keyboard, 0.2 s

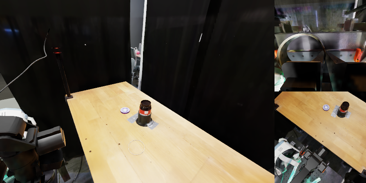R -307 463 186, -3 100 -3, 54 -1 -84, 2. Camera 485, 2 46 89, 100 -4 0

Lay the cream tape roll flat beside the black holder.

> x2
